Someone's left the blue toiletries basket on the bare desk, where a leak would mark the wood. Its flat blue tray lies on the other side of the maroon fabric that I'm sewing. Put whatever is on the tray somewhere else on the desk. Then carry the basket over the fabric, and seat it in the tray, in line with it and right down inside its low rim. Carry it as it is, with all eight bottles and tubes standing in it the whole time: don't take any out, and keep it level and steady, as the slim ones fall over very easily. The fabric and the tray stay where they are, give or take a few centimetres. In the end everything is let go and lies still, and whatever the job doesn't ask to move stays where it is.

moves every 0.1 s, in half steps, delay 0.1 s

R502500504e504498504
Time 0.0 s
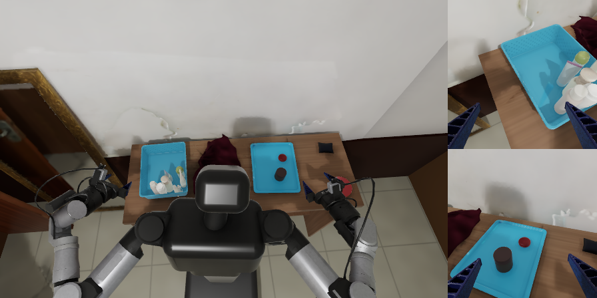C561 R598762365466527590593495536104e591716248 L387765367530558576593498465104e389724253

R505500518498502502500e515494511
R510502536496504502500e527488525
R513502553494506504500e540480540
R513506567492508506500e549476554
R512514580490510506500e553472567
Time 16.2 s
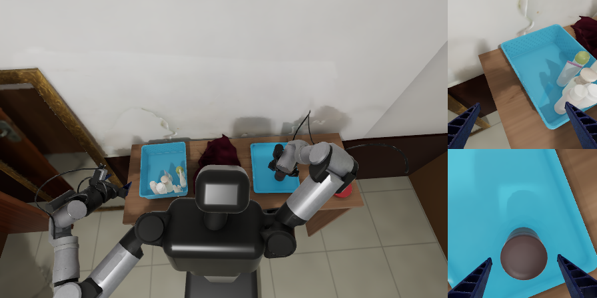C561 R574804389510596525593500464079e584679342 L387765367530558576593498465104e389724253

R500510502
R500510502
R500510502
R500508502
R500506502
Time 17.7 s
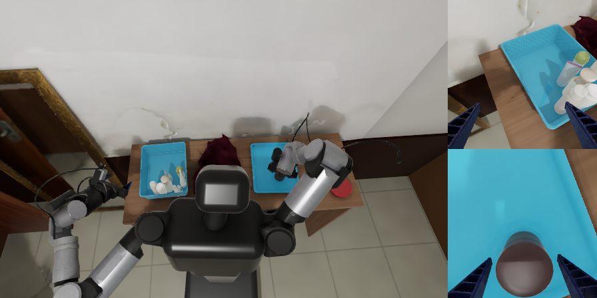C561 R574810389510596525593500464079e582682346 L387765367530558576593498465104e389724253

R500504502
hold
hold
hold
hold
R500500502500498500460
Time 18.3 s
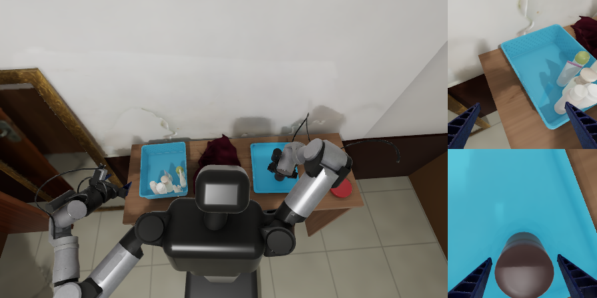C561 R574810390510596526593500464079e582682347 L387765367530558576593498465104e389724253

R500500500500498500460
R500500500500500500460
R500500500500500500460
R500500500500500500460
R500500500500500500460
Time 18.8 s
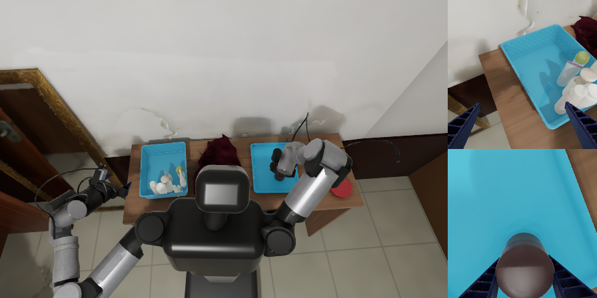C561 R574810390510596526593500464054e582682347 L387765367530558576593498465104e389724253

R500488500
R500476500
R500470502
R500470500
R500470500
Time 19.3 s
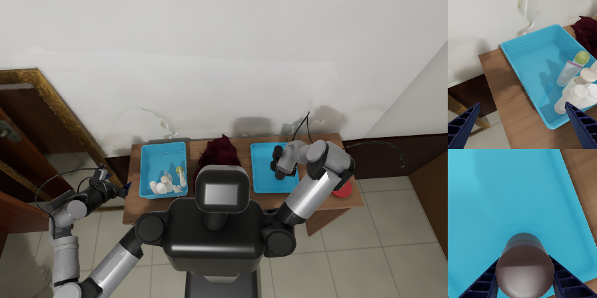C561 R574806390510596525593500464054e583680344 L387765367530558576593498465104e389724253

R500468502
R500468502
R500472502
R500472502
R500470502
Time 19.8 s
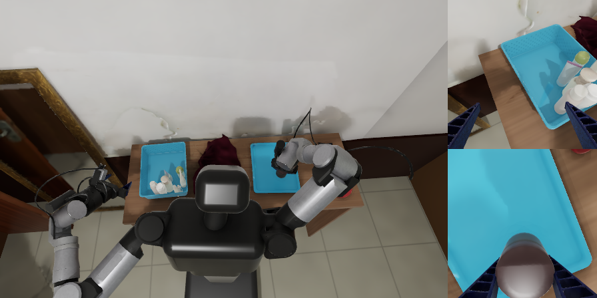C561 R574798390510596525593499464054e585677338 L387765367530558576593498465104e389724253

R498480502
R498492502
hold
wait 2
R546510502502512502490e521510489
R650540489502542502490e561538469
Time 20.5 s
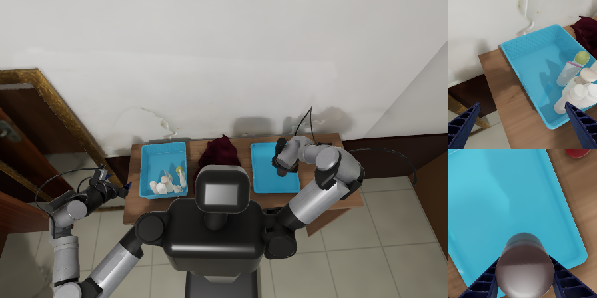C561 R575796390510596526593500463054e588678335 L387765367530558576593498465104e389724253

R736572448500562500490e588562450
R707570426496552496490e570554453
R600536451496526496490e531526476
R522506491
hold
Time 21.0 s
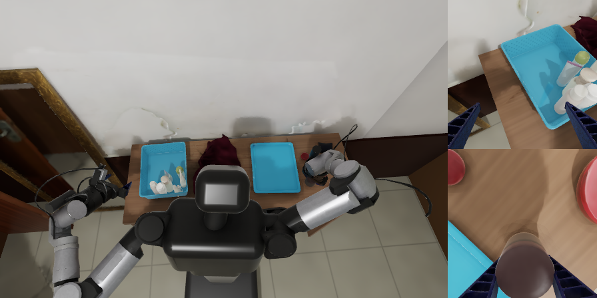C561 R612807380519596520575499434054e601687327 L387765367530558576593498465104e389724253

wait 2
R502502502
R502506502
R500508500
R500506500
R500506500
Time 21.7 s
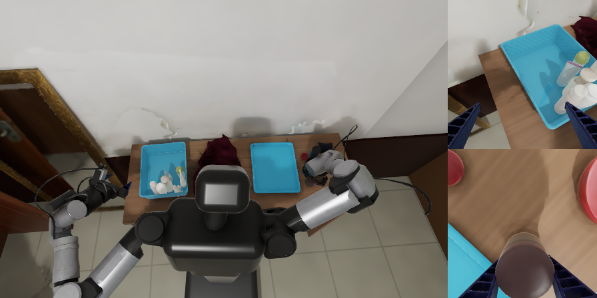C561 R612808380519596520575499434054e601687328 L387765367530558576593498465104e389724253

R502508502
R502508502
R500506500
R500506500
R500508500
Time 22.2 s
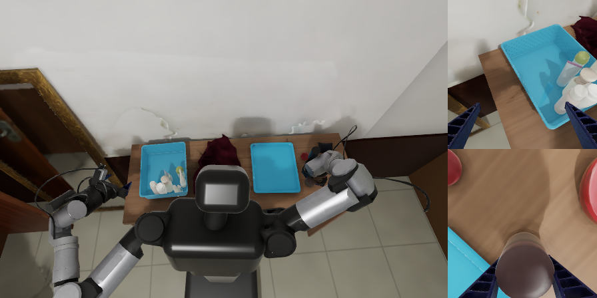C561 R612810381519596520575499434054e601688329 L387765367530558576593498465104e389724253

R500506500
hold
hold
hold
hold
R502500500500500502514
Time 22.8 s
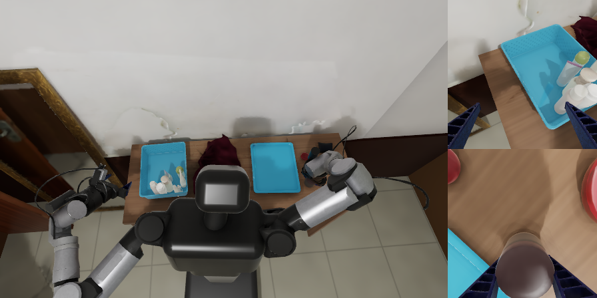C561 R612811381519596520575499434054e600688330 L387765367530558576593498465104e389724253

R502500500500500502514
R500500500500500500512
hold
hold
hold
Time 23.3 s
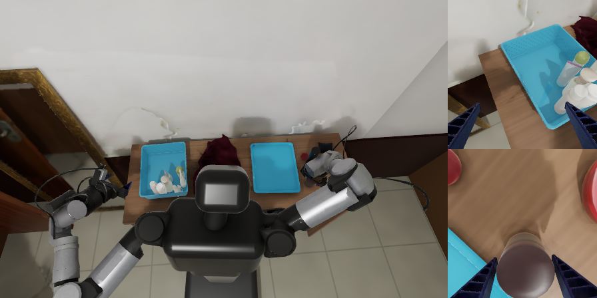C561 R612810381518596521575500434066e601688330 L387765367530558576593498465104e389724253

hold
R500488498
R500476500
R500470502
R500470502
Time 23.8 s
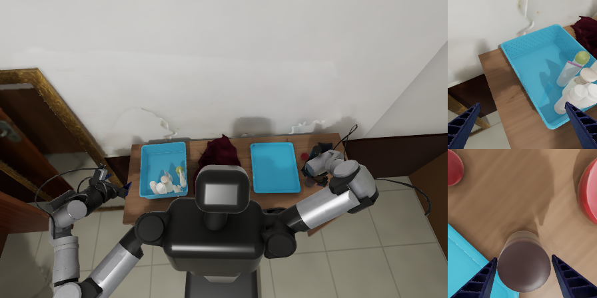C561 R612807381518596520575499434066e601687327 L387765367530558576593498465104e389724253

R498470500
R498470500
R498472502
R500472502
R500472500
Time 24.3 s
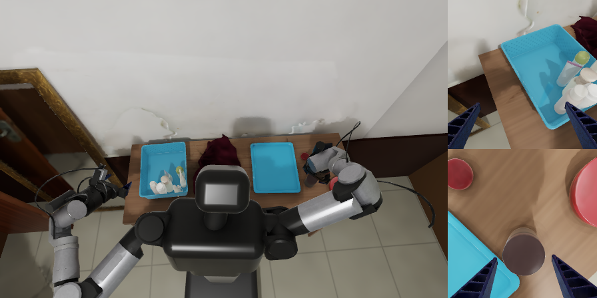C561 R612800381518596520575499434066e602685322 L387765367530558576593498465104e389724253

R500472500
R498470500
R498470502
R500470502
R502470502
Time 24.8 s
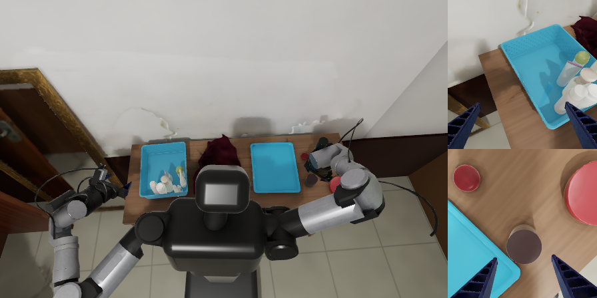C561 R612793380518596520575500434066e601682318 L387765367530558576593498465104e389724253

R502468502
R502470502
R502470502
R502470500
R502468502
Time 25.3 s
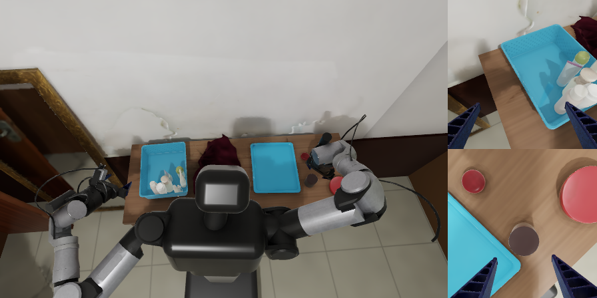C561 R612786380518596520575500434066e600679315 L387765367530558576593498465104e389724253

R502470502
R502478502
R502490502
R502496500
hold
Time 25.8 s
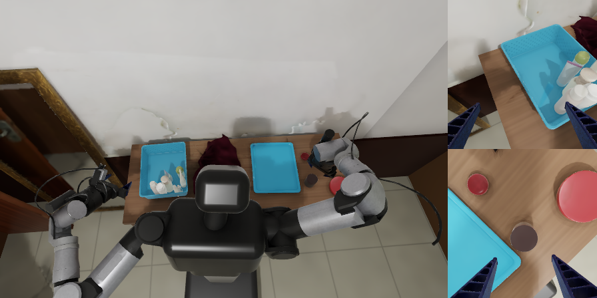C561 R612781381518596520575500434066e599678313 L387765367530558576593498465104e389724253

hold
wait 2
R500500502502500502500e504502498
R496504506504502506500e512512491
R489510515509506512500e523526487
R483514523511508515500e533538482
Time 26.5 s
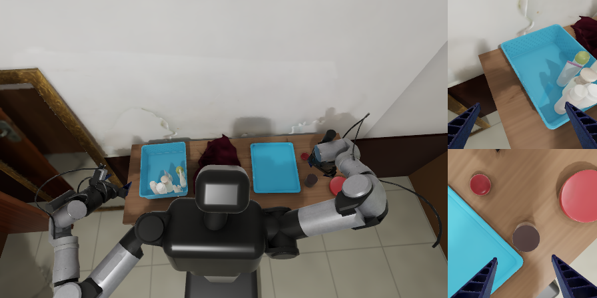C561 R611781381516596522575503434066e601680312 L387765367530558576593498465104e389724253

R472518531513508521500e539552482
R454524540515508527500e543566486
R434530551516504531500e542580496
R413532560516500533500e539592512
R387532570514496535500e530600531
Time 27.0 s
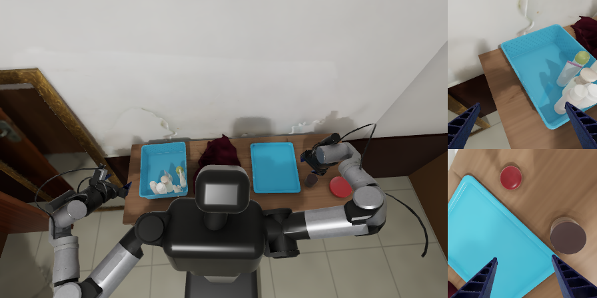C561 R599788391495594533567528431066e610696311 L387765367530558576593498465104e389724253

R356528577510490536500e519604553
R330520578508484534500e502602576
R305508576507476530500e483590593
R285496563507470526500e461576606
R272484549507464520500e442558617
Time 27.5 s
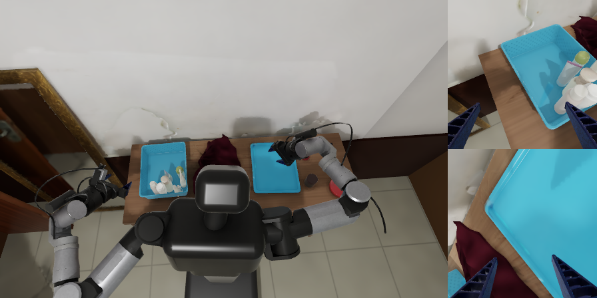C561 R557793410463585537564552443066e610720328 L387765367530558576593498465104e389724253

R267476529507460514500e422538620
R270470507506458506500e406516617
R283468487508456500500e393498607
R300468472512456493500e386482594
R326474461513460487500e386472578
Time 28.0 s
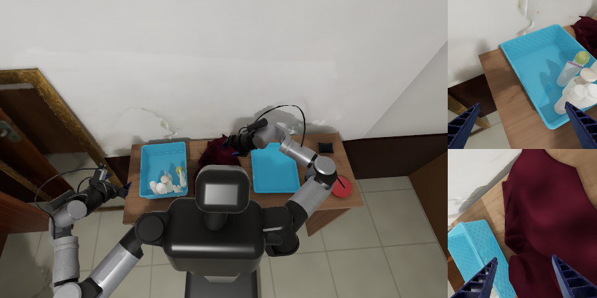C561 R499787412446580524575559472066e589727356 L387765367530558576593498465104e389724253

R349480451513464485500e387466560
R377488450515468483500e396464543
R404494455515472483500e409464528
R426496464513478487500e425468518
R451500474509486490500e446476511
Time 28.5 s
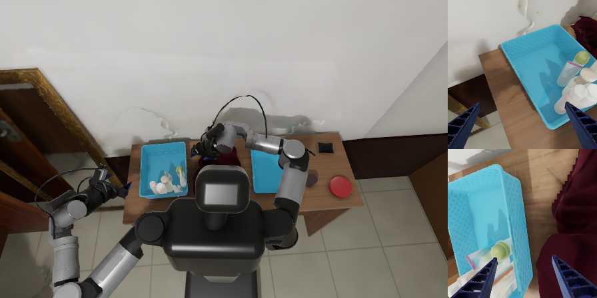C561 R466783400450585519586550503066e564719369 L387765367530558576593498465104e389724253

R473500485506492494500e466486506
R490500496e486494503
hold
hold
hold
